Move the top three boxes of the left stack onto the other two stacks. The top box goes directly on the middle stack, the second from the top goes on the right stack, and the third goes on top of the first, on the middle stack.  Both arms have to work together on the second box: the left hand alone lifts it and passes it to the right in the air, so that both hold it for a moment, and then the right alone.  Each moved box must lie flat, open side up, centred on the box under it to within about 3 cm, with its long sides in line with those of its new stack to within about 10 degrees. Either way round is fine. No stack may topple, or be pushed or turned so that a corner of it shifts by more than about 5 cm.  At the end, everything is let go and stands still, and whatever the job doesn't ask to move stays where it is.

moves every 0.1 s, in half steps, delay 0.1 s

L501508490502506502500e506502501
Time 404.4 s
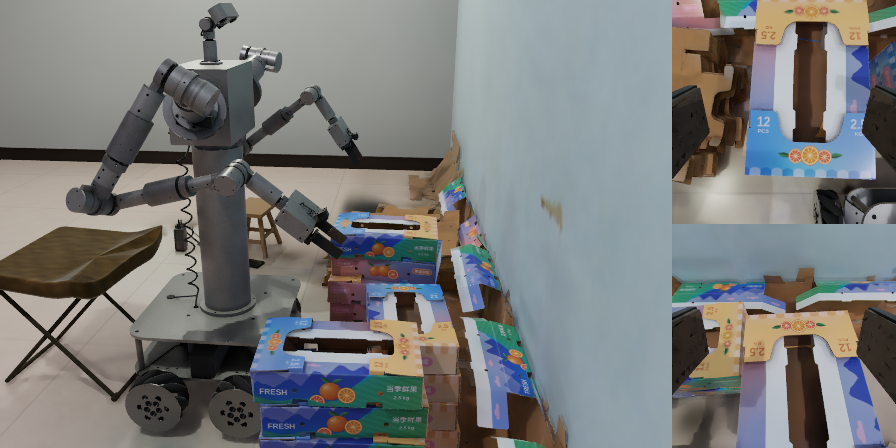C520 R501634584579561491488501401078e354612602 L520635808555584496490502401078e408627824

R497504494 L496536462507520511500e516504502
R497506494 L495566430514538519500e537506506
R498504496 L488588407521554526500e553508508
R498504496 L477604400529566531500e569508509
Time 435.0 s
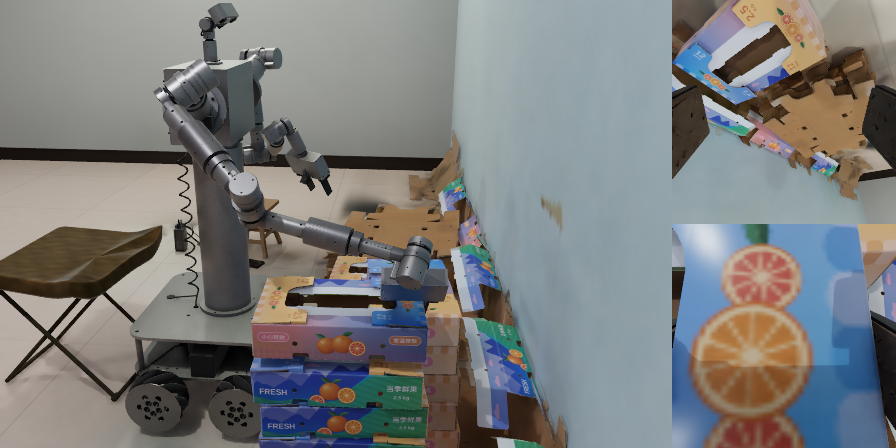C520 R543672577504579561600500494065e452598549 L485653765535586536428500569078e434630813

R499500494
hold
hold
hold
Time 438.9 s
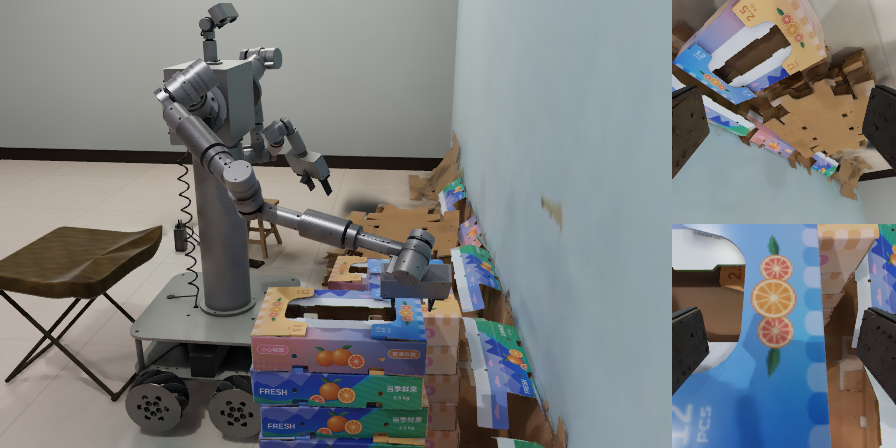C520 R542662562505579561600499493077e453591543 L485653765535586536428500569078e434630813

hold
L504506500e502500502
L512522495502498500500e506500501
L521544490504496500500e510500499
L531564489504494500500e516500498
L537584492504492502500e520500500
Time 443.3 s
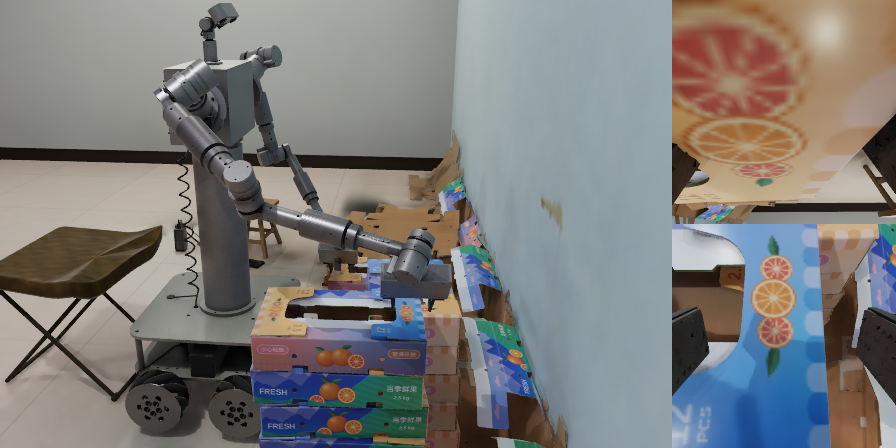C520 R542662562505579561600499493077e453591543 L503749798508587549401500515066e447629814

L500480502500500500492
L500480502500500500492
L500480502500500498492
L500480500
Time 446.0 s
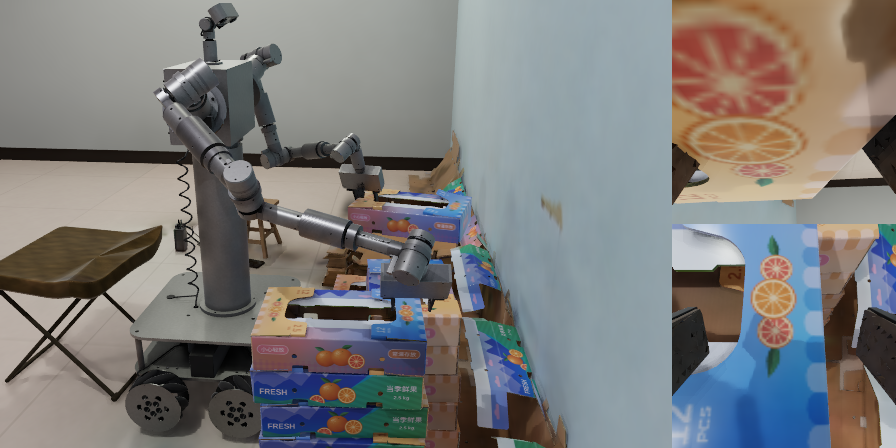C520 R542662562505579561600499493077e453591543 L529670778521587545407502538066e454628804

L575510357492564501490e566480481
L590508305494586501490e592468472
L588506284498596498490e605454465
L578500285500596498490e608444460
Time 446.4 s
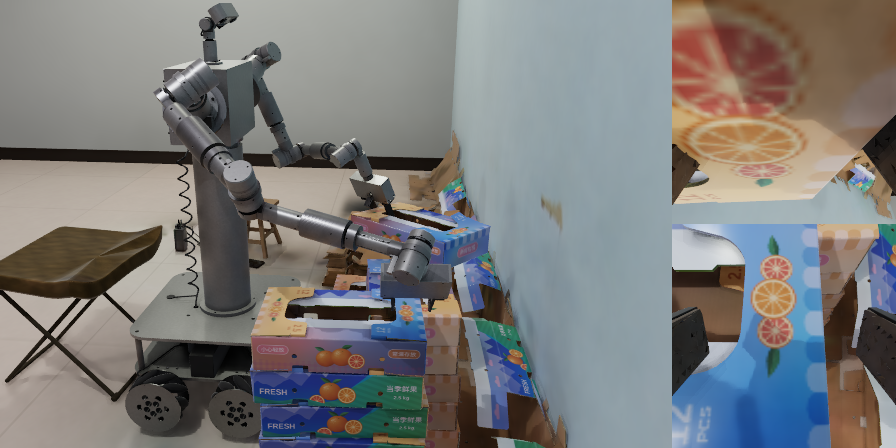C520 R542662562505579561600499493077e453591543 L546673739541589522446504584066e468622798

L564498310504588496490e600438457
L554494347505572493490e584438461
L543492391506554495490e565446467
L528494441504530496490e536466480
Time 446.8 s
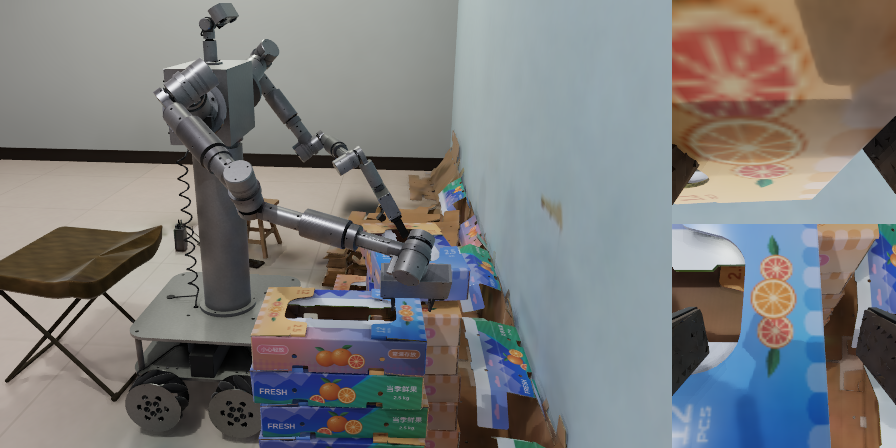C520 R542662562505579561600499493077e453591543 L556673708549587502495501600066e484612792

L514494476502510498490e515486490
L504498498
hold
hold
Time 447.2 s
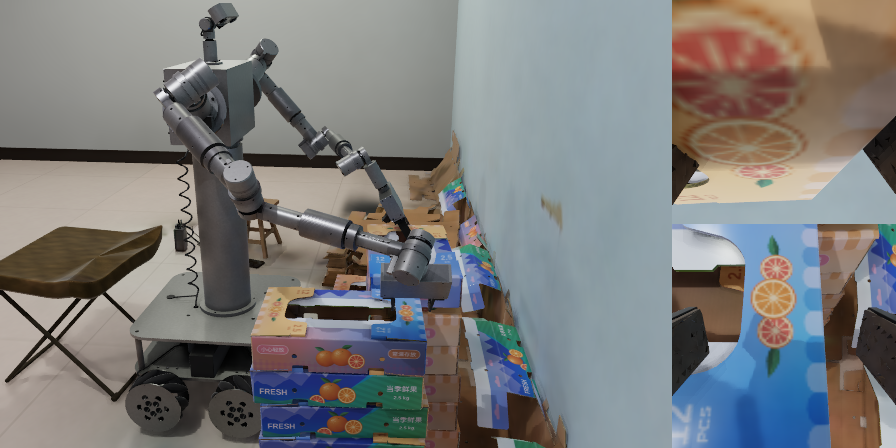C520 R542662562505579561600499493077e453591543 L559672704550587499503499600066e488608789

hold
L502510500
L504520500
L502522500
L502522500
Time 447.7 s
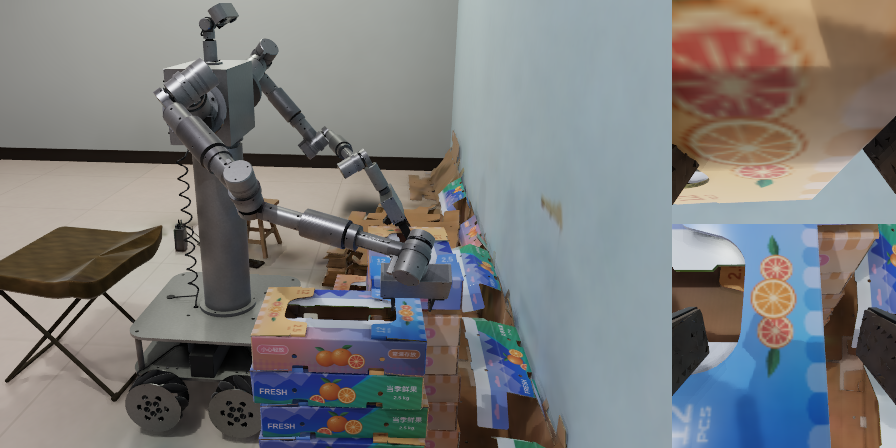C520 R542662562505579561600499493077e453591543 L560674704550587499503500600066e488609789

L500520500
L500518500
L500516500
L500514500
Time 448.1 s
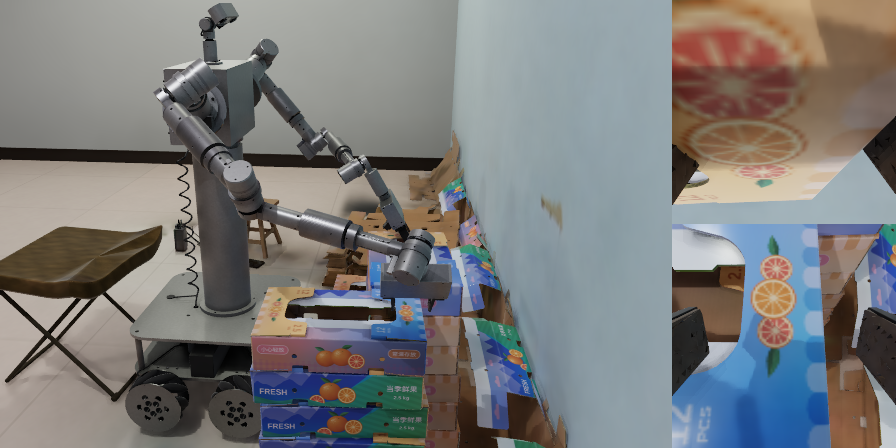C520 R542662562505579561600499493077e453591543 L560679703550587499503500600066e487609789

L500508502500500500514
L500502500500500500513
hold
hold
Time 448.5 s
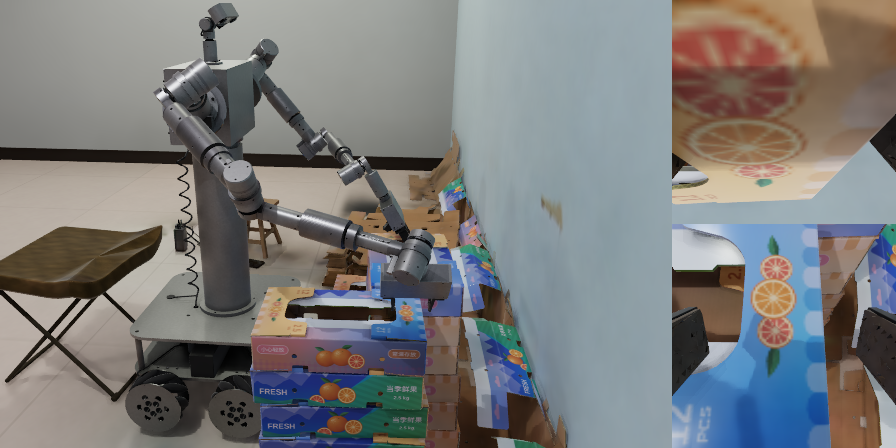C520 R542662562505579561600499493077e453591543 L560679703550586498503500600078e487609789

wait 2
L494492501
L488482501
L488478501
L490480501
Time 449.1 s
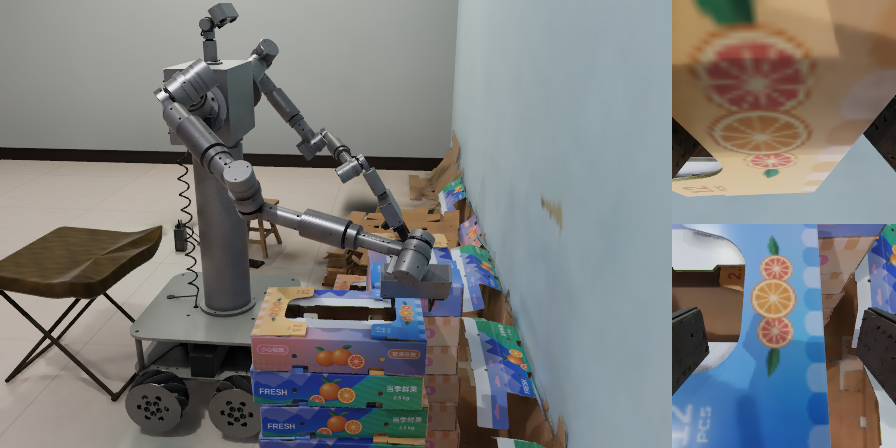C520 R542662562505579561600499493077e453591543 L558677703550586498503501600078e487610789

L488480501
L488480501
L488480501
L488480501
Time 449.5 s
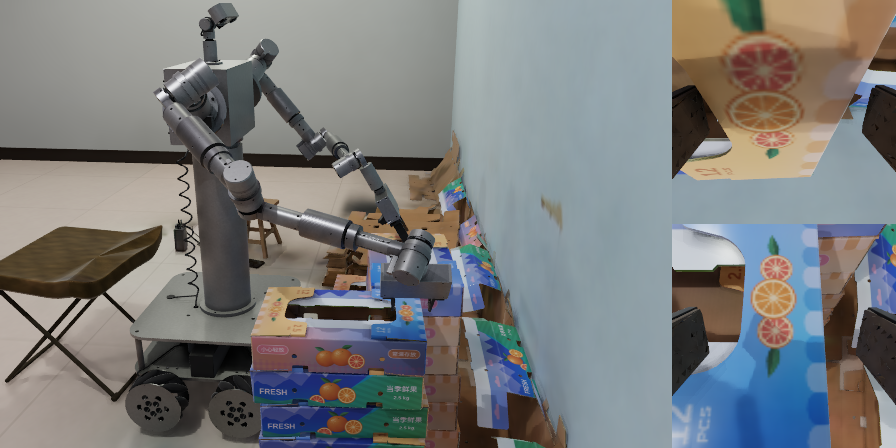C520 R542662562505579561600499493077e453591543 L555672703550586498503500600078e487610790

L488480501
L488480501
L490480501
L490480501
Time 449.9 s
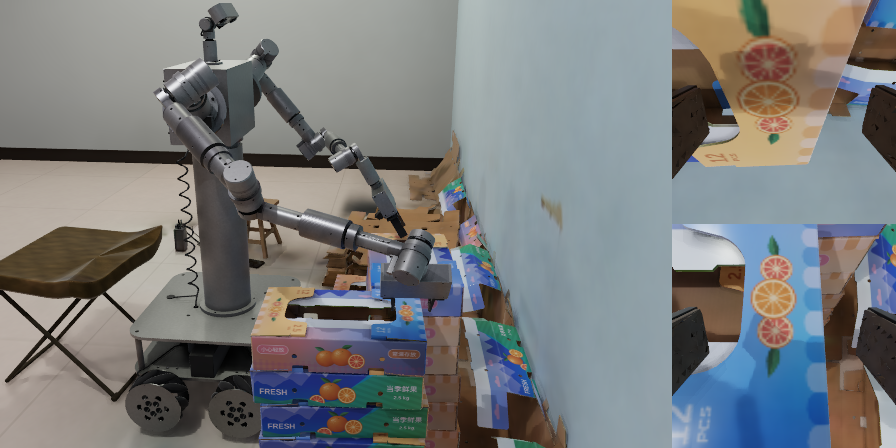C520 R542662562505579561600499493077e453591543 L553668703550586498503500600078e487610791

L488480499
L488478499
L488478501
L488480501
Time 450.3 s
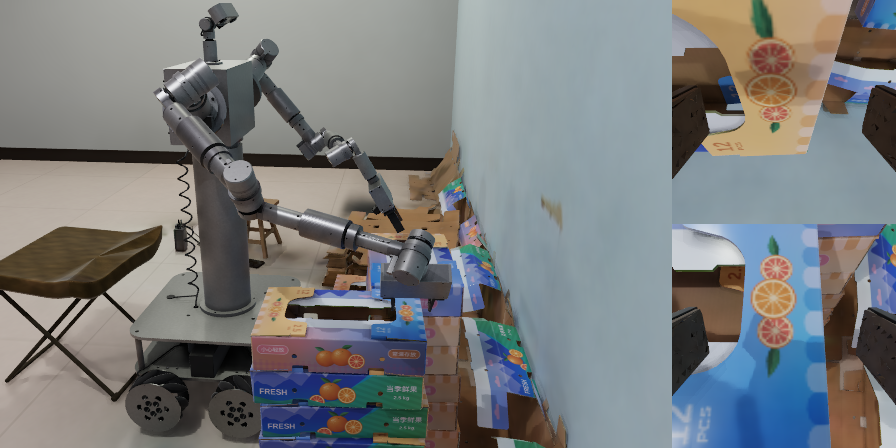C520 R542662562505579561600499493077e453591543 L550663703550586498503500600078e487610791

L494488501
hold
hold
hold
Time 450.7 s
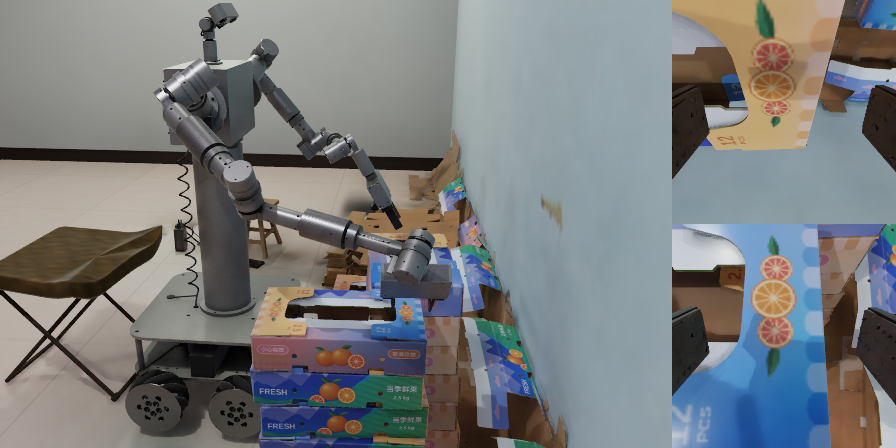C520 R542662562505579561600499493077e453591543 L549662703550586498503500600078e487610791

hold
hold
hold
hold
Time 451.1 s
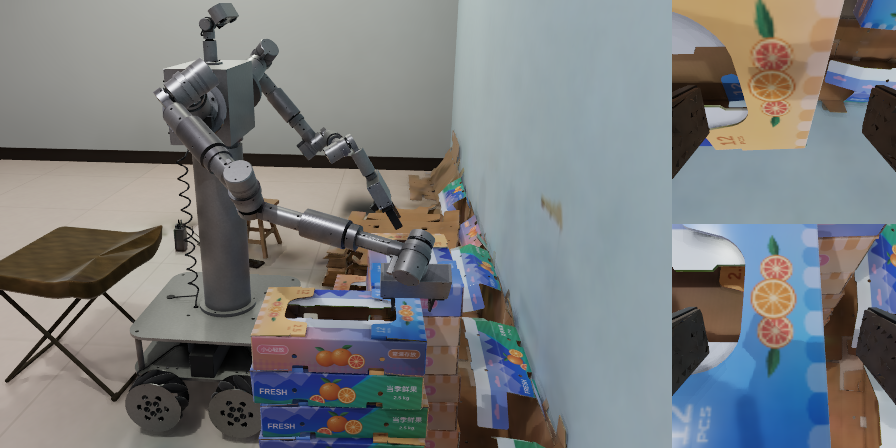C520 R542662562505579561600499493077e453591543 L549662703550586498503500600078e487610791

hold
hold
hold
hold
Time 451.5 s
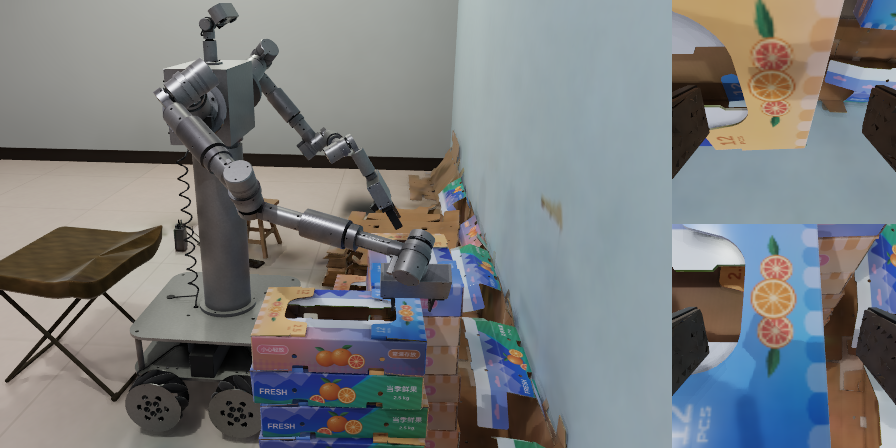C520 R542662562505579561600499493077e453591543 L549662703550586498503500600078e487610791

hold
hold
hold
hold
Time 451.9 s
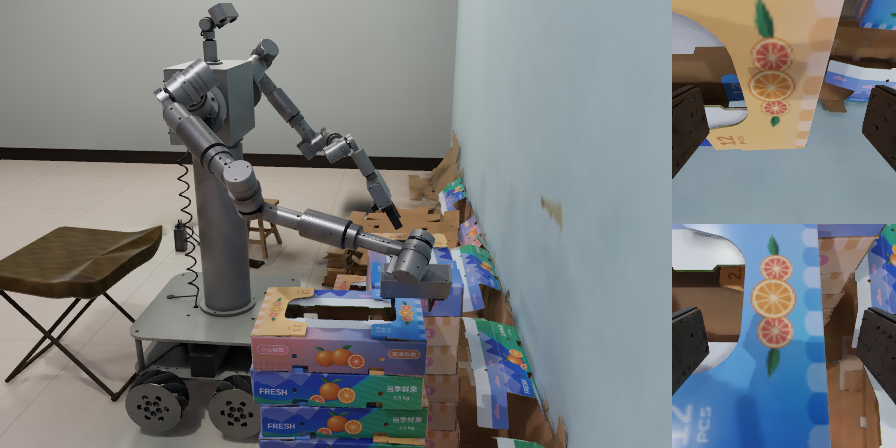C520 R542662562505579561600499493077e453591543 L549662703550586498503500600078e487610791

done
